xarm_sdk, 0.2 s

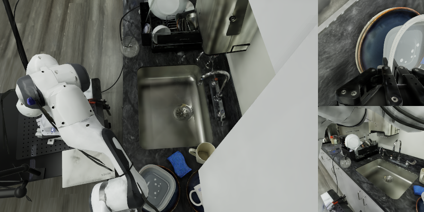R 348 -525 115, 31 25 -92, 64 65 40, 8. Camera 394 -605 1152, 10 44 -89, 98 -20 1
arm.set_servo_cartesian([347.7, -524.9, 114.7, 156.4, 2.5, 134.5])
arm.set_gripper_position(82)

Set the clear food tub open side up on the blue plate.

arm.set_servo_cartesian([354.1, -530.0, 114.5, 153.8, 2.1, 133.9])
arm.set_gripper_position(0)
